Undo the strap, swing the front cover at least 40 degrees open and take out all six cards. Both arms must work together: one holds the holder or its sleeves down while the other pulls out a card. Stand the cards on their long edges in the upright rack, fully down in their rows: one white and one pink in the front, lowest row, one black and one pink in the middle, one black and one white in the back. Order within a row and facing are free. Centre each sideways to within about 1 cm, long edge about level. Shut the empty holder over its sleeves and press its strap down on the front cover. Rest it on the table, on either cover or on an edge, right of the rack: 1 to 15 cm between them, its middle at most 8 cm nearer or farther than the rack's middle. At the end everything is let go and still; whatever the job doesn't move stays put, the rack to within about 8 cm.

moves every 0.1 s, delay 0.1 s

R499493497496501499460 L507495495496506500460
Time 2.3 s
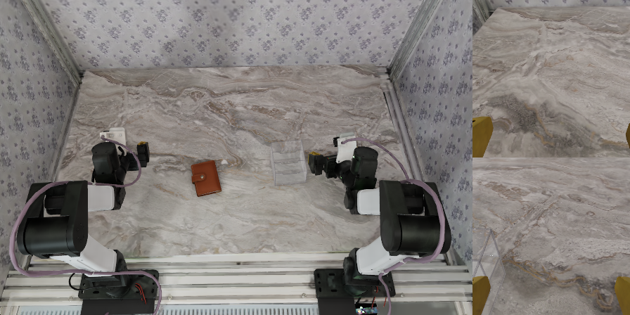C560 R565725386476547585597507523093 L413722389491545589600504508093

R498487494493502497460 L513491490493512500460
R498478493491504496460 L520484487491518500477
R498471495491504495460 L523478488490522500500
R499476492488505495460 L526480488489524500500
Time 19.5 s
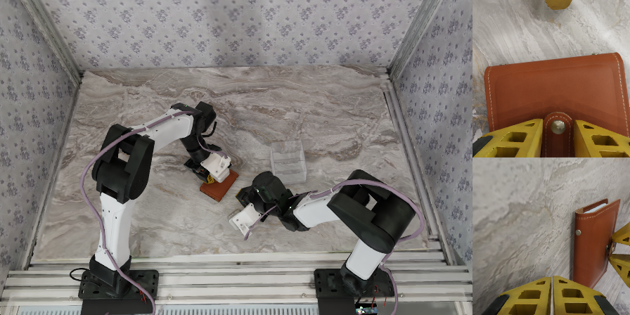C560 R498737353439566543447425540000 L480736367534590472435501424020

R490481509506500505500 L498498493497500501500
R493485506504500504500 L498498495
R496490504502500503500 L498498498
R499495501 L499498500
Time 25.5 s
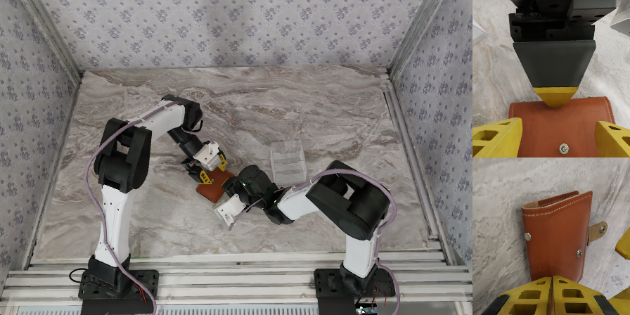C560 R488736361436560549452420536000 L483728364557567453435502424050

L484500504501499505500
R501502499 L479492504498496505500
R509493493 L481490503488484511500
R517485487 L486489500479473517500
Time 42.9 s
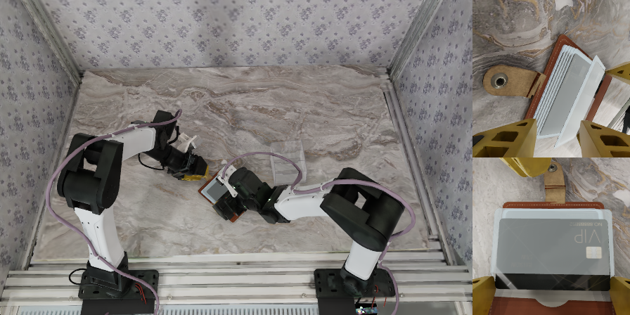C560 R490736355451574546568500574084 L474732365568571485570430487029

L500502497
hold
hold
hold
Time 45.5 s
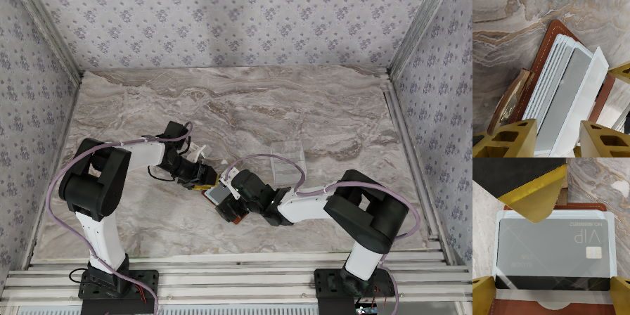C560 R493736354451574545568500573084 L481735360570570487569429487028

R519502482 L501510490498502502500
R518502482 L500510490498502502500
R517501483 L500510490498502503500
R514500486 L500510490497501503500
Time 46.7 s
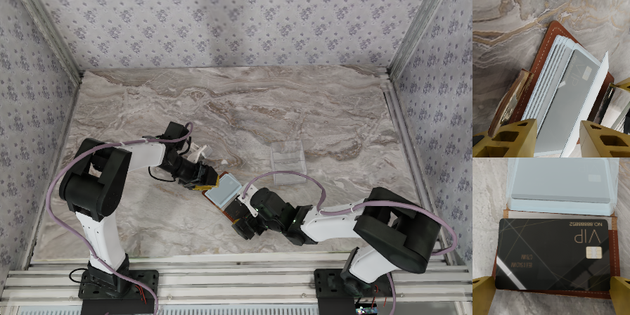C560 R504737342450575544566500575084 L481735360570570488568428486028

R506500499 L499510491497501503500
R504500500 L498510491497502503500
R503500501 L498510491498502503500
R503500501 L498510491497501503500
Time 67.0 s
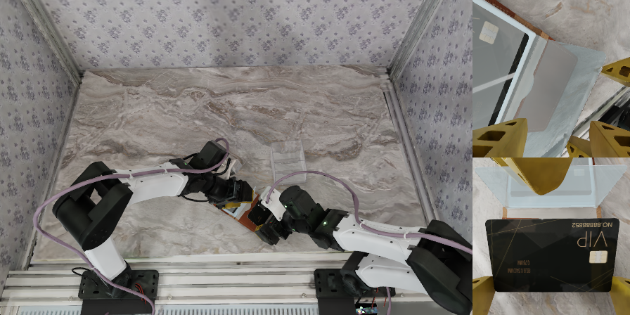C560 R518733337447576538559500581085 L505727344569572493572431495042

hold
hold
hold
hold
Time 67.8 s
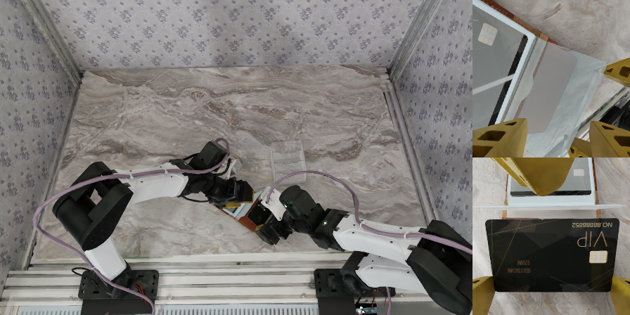C560 R518733337447576538559500581085 L505727344569572493572431495042

hold
hold
R497493502 L500494500
R494485504 L500487500
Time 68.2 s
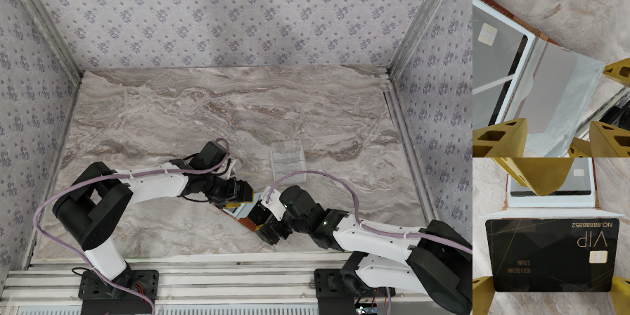C560 R518733337448576538559500581085 L505727344569572493572431495042

R489481507 L500487500
R486480509 L500488500
R489485507 L501490501
R492489505 L501493501
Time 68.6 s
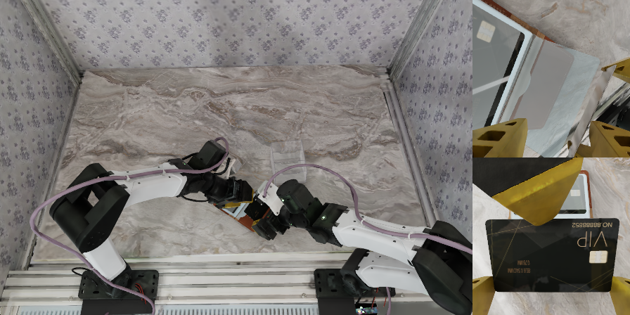C560 R516728339447576538559500581085 L504726343569572493572431495042

R495487503 L501494501
R498485501 L501495501
R499483500 L500496500
R501481499 L500498500
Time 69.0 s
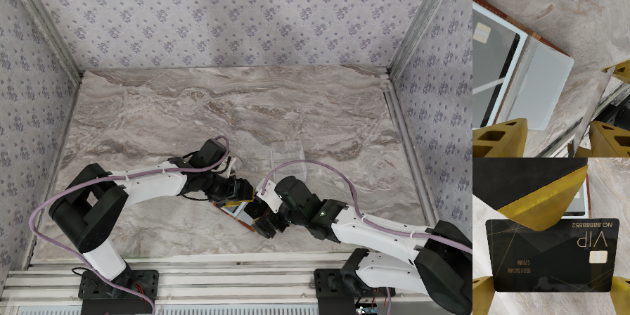C560 R516726339449577537559500581085 L505724344569572493572431495042

R499478501 L498500501
R497476502 L497503502
R494475504502501502500 L496505502
R492473505503501503500 L496506502
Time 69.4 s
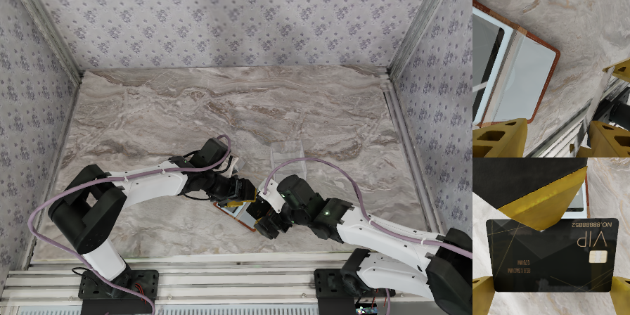C560 R518723338450579536559501581085 L506722343570571491570429493042

R490472507504501504500 L496506502
R489471509504501504500 L496506502
R487472510505501505500 L496505503
R486472511505501506500 L496505502
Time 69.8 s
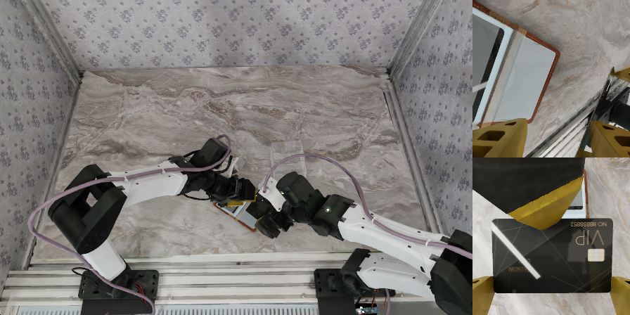C560 R518721337452581534559501581085 L506722343570571492570429494042

R484472512506501506500 L497505502
R485474511506500506500 L498505500
R484475512506500506500 L498504499
R483477512505500506500 L499504498
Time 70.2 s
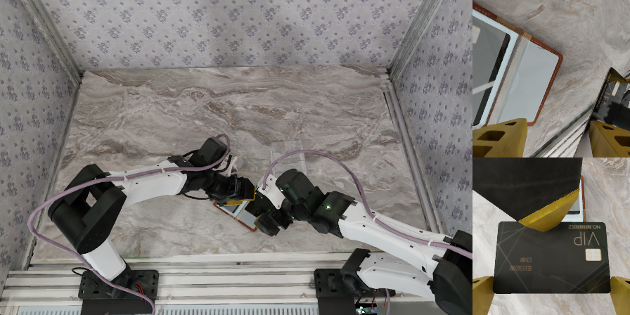C560 R518719338452581535559500581085 L506723344570572493571430494042

R484478511505501506500 L499503498
R485480511505501506500 L500503497
R486481510505500506500 L501502496
R486482510505500506500 L501502496
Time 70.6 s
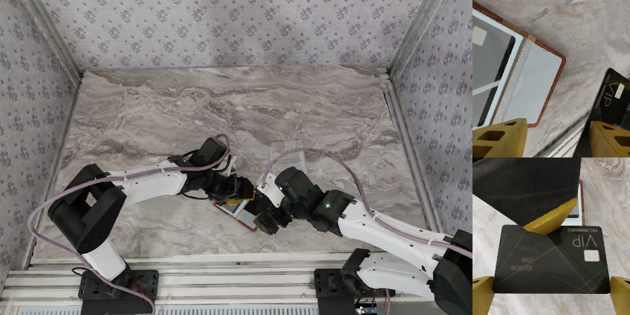C560 R517718339452580535559500581084 L505723344569572494572431494042

R486482509505500506500 L501502496
R486483509505500506500 L501502497
R488484508505500505500 L501502496
R489487507504500505500 L500502497
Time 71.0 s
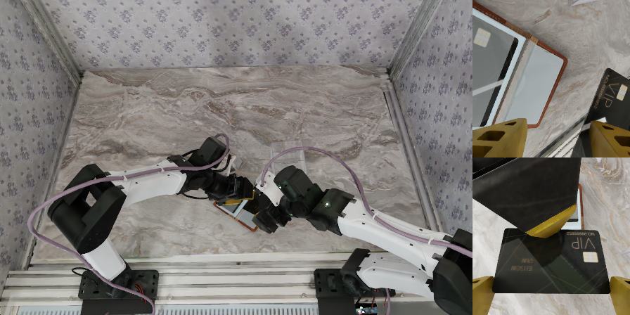C560 R516716339451580536559500581084 L505723345569573494572431495042

R491489506504501505500 L501501497
R493492505503501504500 L501501497
R495494504502501503500 L501500497
R497496503 L502498498
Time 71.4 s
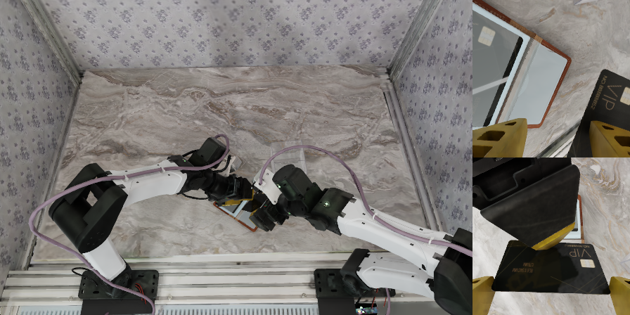C560 R514714340449578537559500581084 L504724344568573494573432496042

R499498502 L502498498
L502498498
R503504499 L502498498
R503505498 L502498498
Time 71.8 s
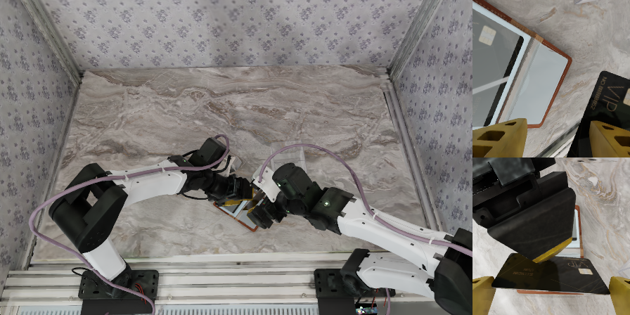C560 R513712341447575539559500581084 L504724344568573494573432496042

R503505498 L502498498
R503505498 L502498498
R503505498 L502498498
R503505498 L502498498
R503505498 L502498498
R510499494 L502498499500500498495
R517494490 L502498499500500498495
R529492496493508493500 L502498500500500498494
R538491504487516487500 L502496503501500498494
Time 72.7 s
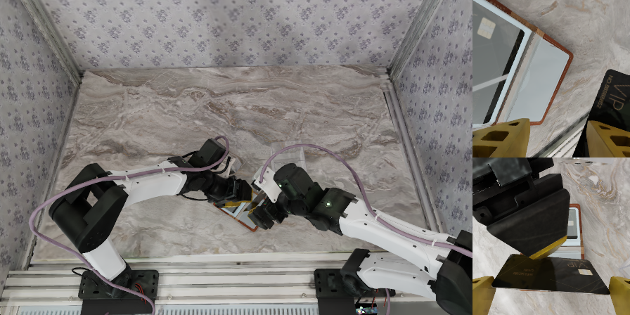C560 R514711341447575539559500580084 L504725343568573492573431496038

R546497515479525481500 L502496505502499499494
R553508518473530475500 L502496505502499499494
R553516519472530474500 L501496505
R551520514471528474500 L501497505
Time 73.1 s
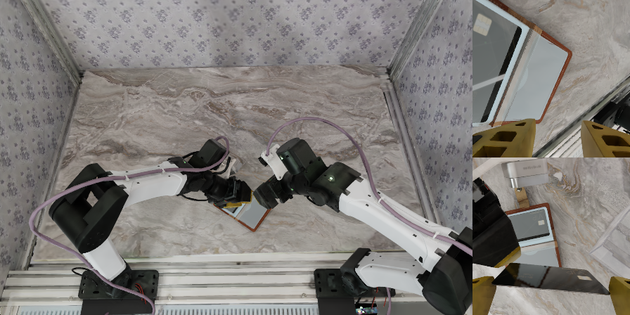C560 R520702351462583540576504565084 L504725343568572491572431496030

R544524506473522478500 L483500514
R537523503476517481500 L465504523
R530521503478513485500 L448509530
R524518505480512487500 L438512529
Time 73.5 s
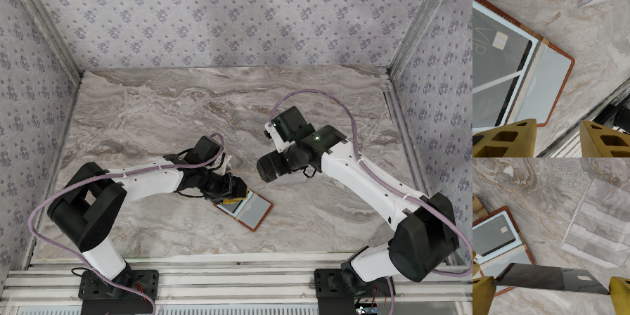C560 R525703363479592532589504546084 L500725348570571494571430496029

R520517507480511488500 L446512517499504501500
R518517506480511488500 L456513508498506501500
R517518506479511488500 L474510498497506501500
R518518505479511489500 L487505494498506501500
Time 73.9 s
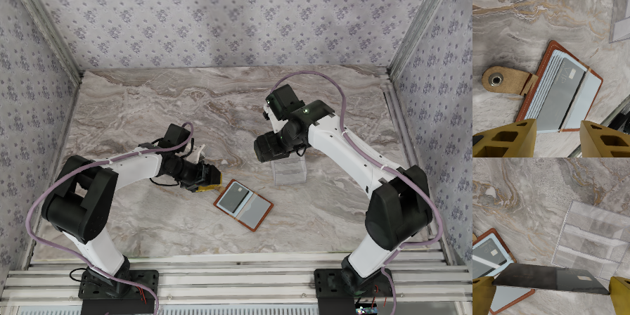C560 R525703374484595528593504537084 L484728357570571498571430498029

R519518504478512489500 L496500494498505500500
R519518502478512489500 L497499495498503500500
R518518501477512489500 L497499496498502500500
R517518500476511489500 L497499497
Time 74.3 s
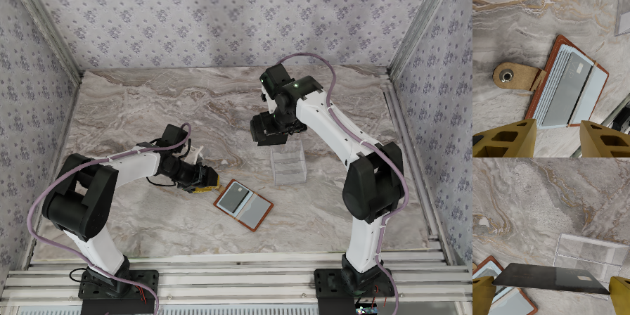C560 R523703388489597523597505526084 L482729356570571495571430494029

R518519499475511489500 L497499499
R520519497474512488500 L498499500
R526521488475510489500 L499499502
R531522479475508489500
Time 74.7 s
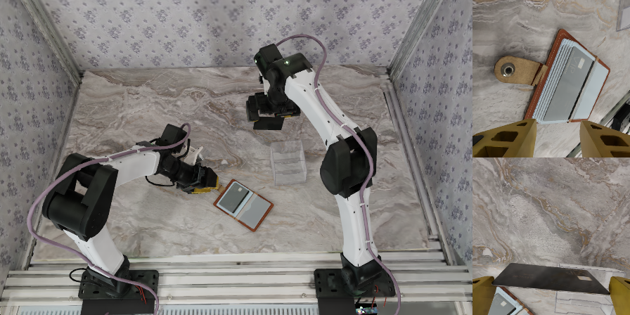C560 R520702401491598520599506515084 L482729355570571493571430494029

R540523469476505489500
R541521468479503490500
R534521467480501491500
R526519466481500492500
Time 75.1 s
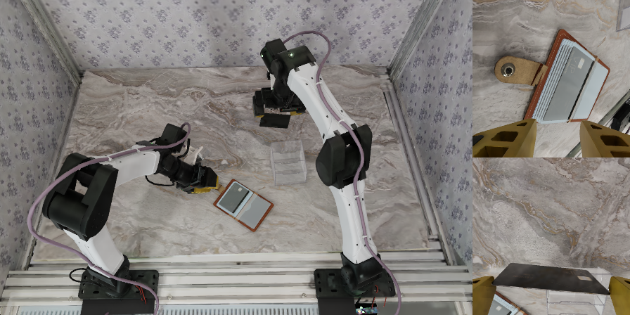C560 R526705404495599514600504508084 L481729355570571493571430495029

R519512467484498493500
R517512467484498493500
R517512467484498493500
R516511467484498493500
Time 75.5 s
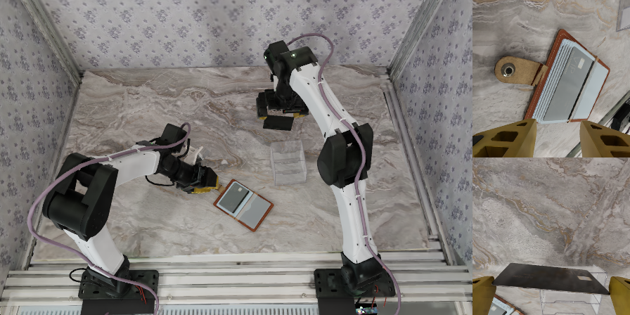C560 R528706403496599512600503507084 L481729355570571493571430495029

R515509469485498494500
R514505473488499495500
R511502479490499496500
R508499484493500497500
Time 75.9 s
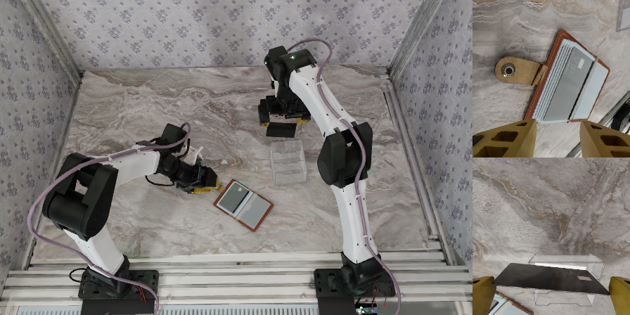C560 R530709399500600504600500509084 L481729355570571493571430495029

R505495489496500498500
R502495494
R501495497
R500495500
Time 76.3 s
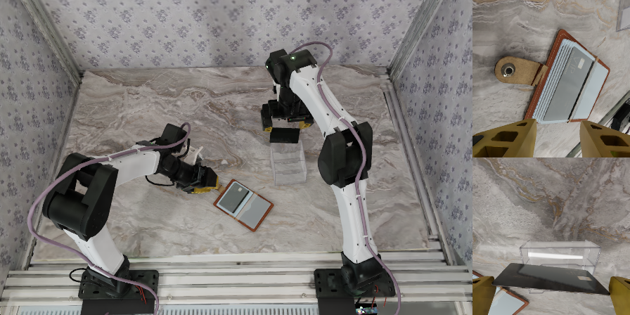C560 R532710395502600498600498509084 L481729355570571493571430495029

R499495502
R499495503
R499496502
R499498501
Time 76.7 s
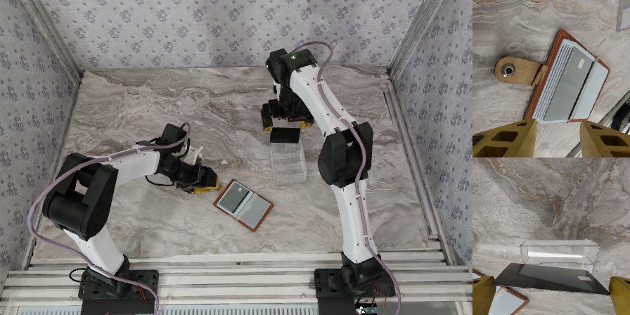C560 R532709395502600498600498509084 L481729355570571493571430495029

hold
hold
R500502501
R500502501
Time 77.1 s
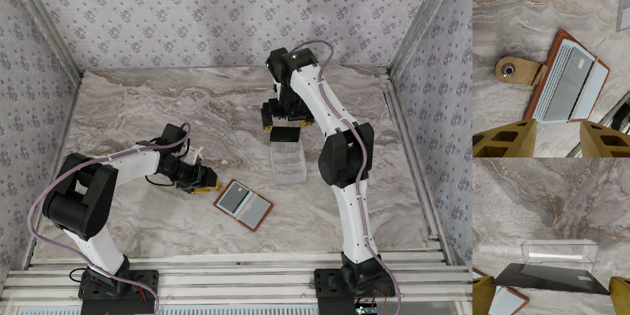C560 R532708395502600499600499509084 L481729355570571493571430495029

R500502501
R500502501
R500502501
R500502501
R500502501
R502505502503497500500
R505507503505494499500
R505506504506493499500
R504503509509492500500
R505503511510491500500
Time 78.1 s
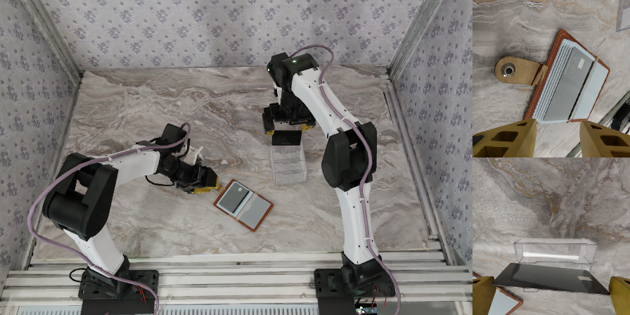C560 R533711394503600500599497513084 L481729355570571493571430495029

R505504510508492500500
R503503510507494500500
R502504510505497501500
R502503508504498500500
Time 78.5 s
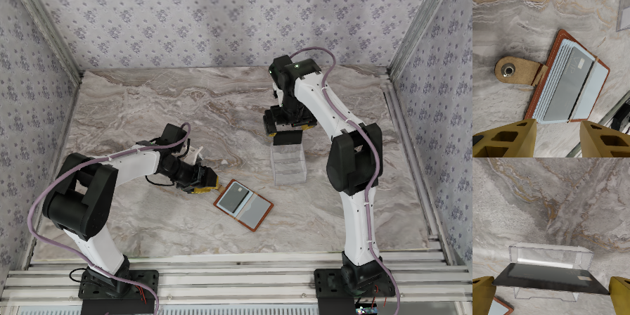C560 R534712395502600506598496519084 L481729355570571493571430495029

R502502506503499500500
R503500505
R503500504
R503499504
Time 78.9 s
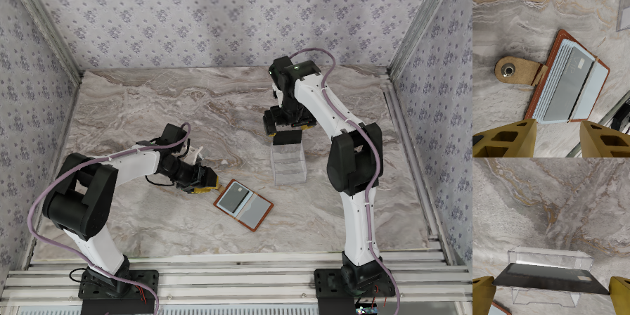C560 R534713395502600507598496520084 L481729355570571493571430495029

R502499503
R502499503
R501500502
hold
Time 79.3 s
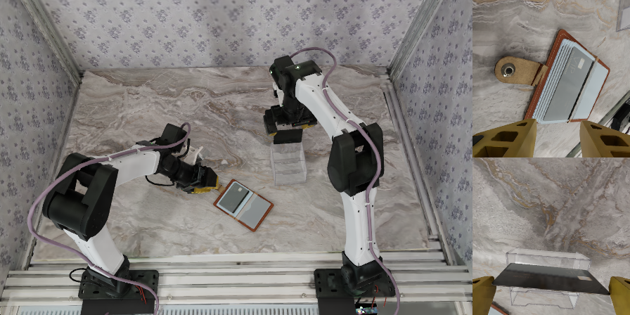C560 R535712396502600508598496520084 L481729355570571493571430495029

hold
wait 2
R499504501
R498509502
R498512501
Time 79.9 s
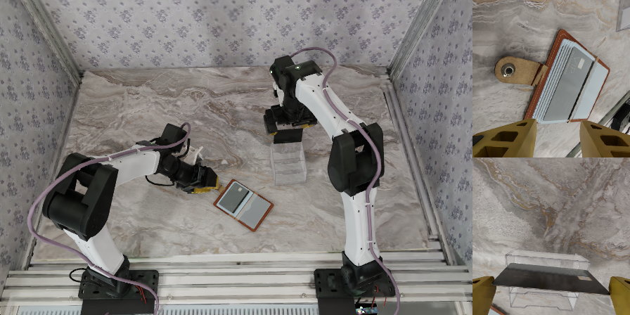C560 R535713396502600509598496520084 L481729355570571493571430495029

R499513501
R499512500
R498511501
R498510501
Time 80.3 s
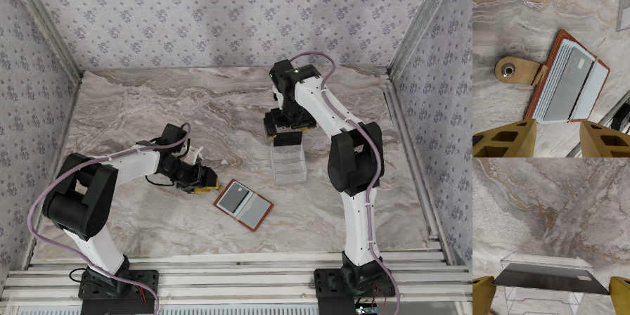C560 R535717396503600508598496520084 L481729355570571493571430495029

R498509501
R498506501
R498505501
R498505501
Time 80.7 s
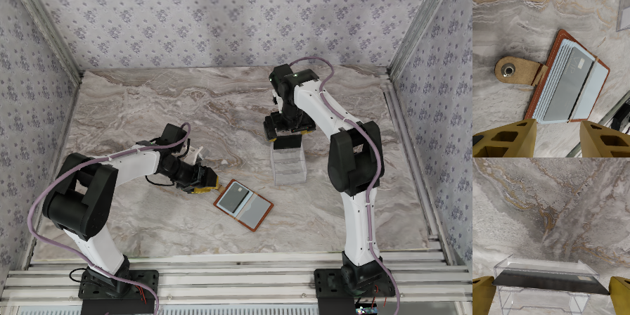C560 R535720396503600507598496521084 L481729355570571493571430495029

R498504501
R498504501
R498502501
R498503500
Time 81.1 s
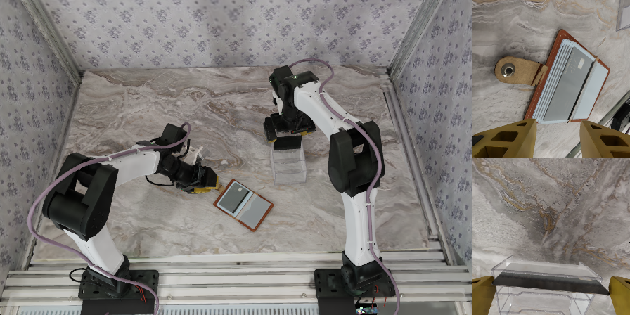C560 R535721395503600508598496520084 L481729355570571493571430495029

R498503500
R498502501
R497501501
R497500501
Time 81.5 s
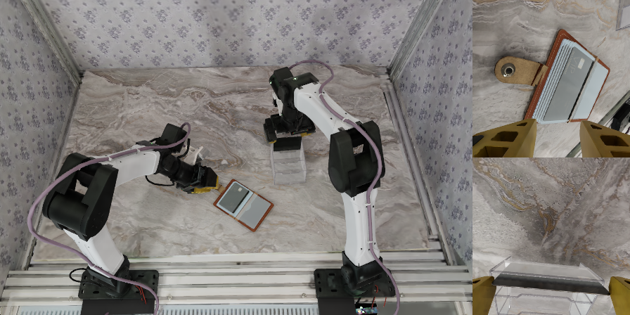C560 R535722395503600508598496520084 L481729355570571493571430495029

R497500501
R498500501
R497500501
R498500501
R498500500
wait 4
R500500500500500500514
R500501500500500500507
hold
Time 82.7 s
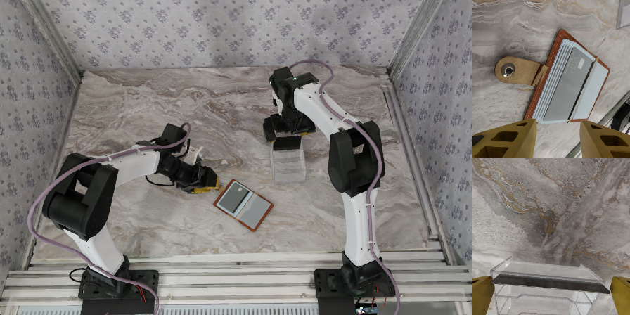C560 R535722396502600509598496520089 L481729355570571493571430495029

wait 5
R499490499499501500500
R497481499498501501500
R490474496497501502500
R484473492496501503500
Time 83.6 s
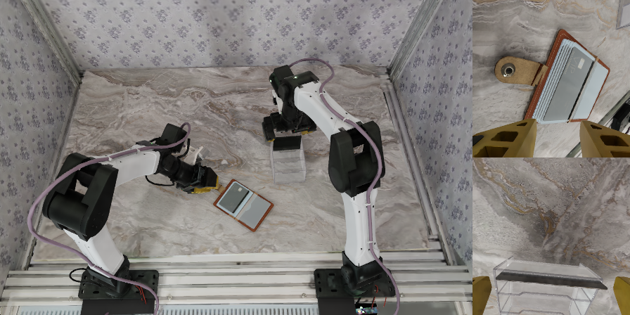C560 R535719397502599510598496520091 L481729355570571493571430495029

R482485477497496503500
R481497464499492504500
R482502457503488505500 L499500500
R480498463509486508500 L497500500
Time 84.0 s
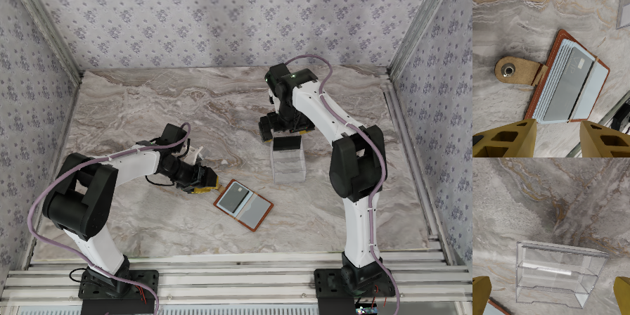C560 R532715389502600509597496524091 L481729355570571493571430495029

R477495472513485510500 L498500500
R474497476514484511500
R473500476513483511500
R472501475513483511500
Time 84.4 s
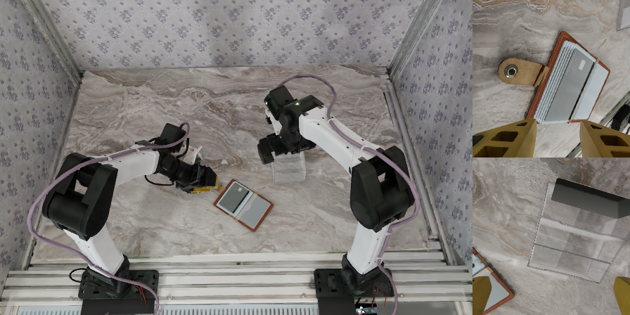C560 R530714375496598518593497536091 L481729356570571493571430495029

R472500474513482511500
R472498474513482511500
R471498476513482511500
R470500477513483510500
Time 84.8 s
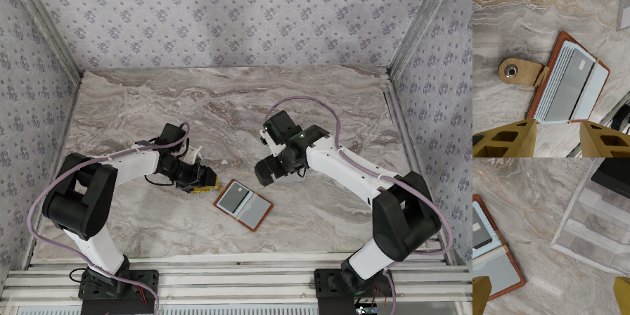C560 R526715363487595528587498550091 L481729356570571493571430495029

R467507480512480511500
R465512483512478512500
R461520490512475514500
R455524495512472515500
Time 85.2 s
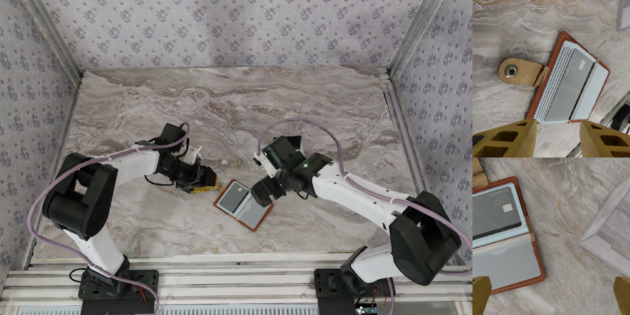C560 R521720354475591533577497564091 L481729356570571493571430495029

R453522499510476514500
R453519501509481513500
R456520501506487510500
R461521499504491508500
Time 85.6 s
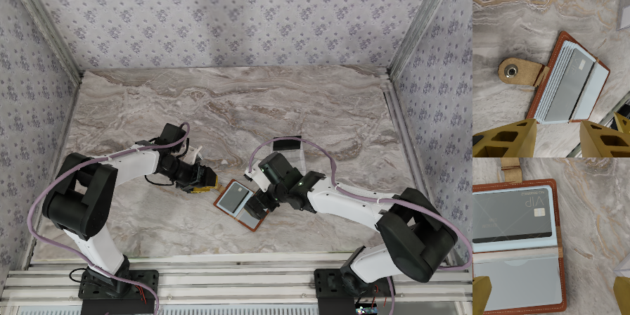C560 R513728352462586534564498577091 L481729356570571493571430495029

R470514500502494507500
R479507501501496506500
R485501503501498505500
R488502502500498504500
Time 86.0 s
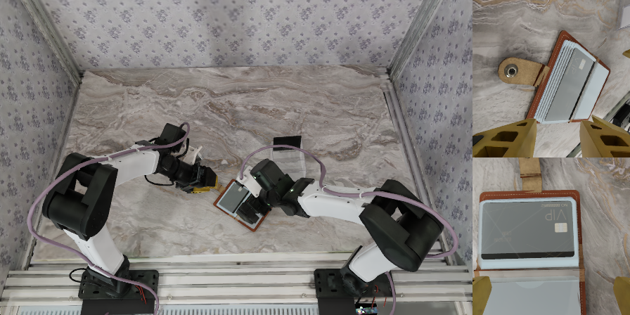C560 R507732351458584535560497580091 L481729356570571493571430495029

R489503500499498503500
R490504500499498503500
R491504499499498503500
R492502499499498502500
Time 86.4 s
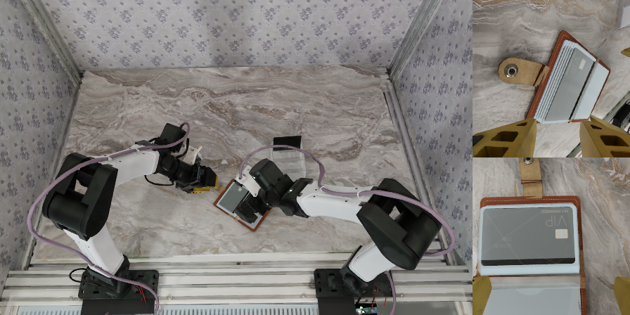C560 R506733352457583535560498580091 L481729356570571493571430495029

R495500499
R497499499
R498499500
hold
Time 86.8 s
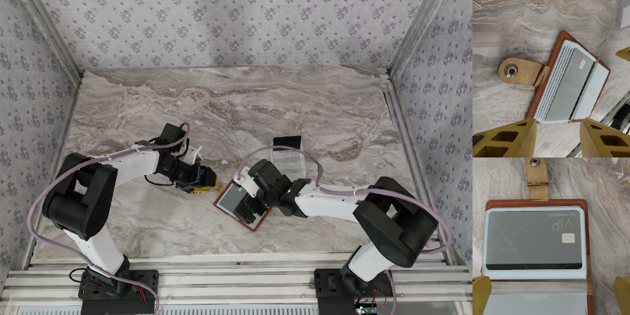C560 R505733351455583534559499581091 L481729356570571493571430495029

hold
hold
hold
R499498501
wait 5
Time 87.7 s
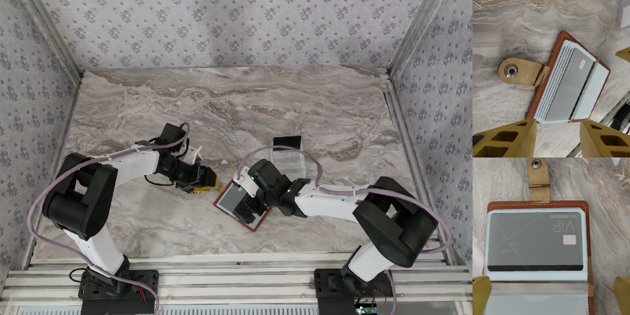C560 R504733351455583534559499581091 L481729356570571493571430495029

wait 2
R498503499
R496505498
R494505497
R494505499
R493503501
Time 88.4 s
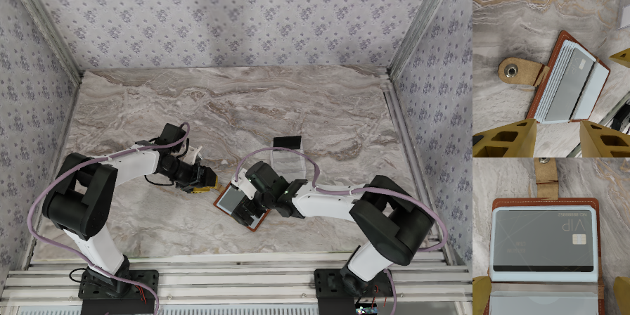C560 R503735349455584531558500582091 L481729356570571493571430495029

R493502503
R494501504
R495500505503502501500
R497500506503502501500
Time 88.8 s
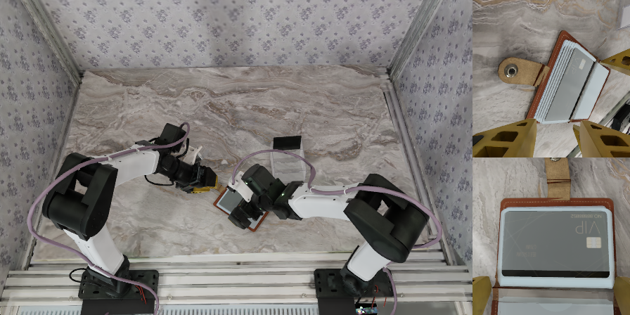C560 R501736348454584530557501582091 L481729356570571493571430495029

R499499506503502501500
R500499507503502500500
R501499506503502500500
R501499506503502500500
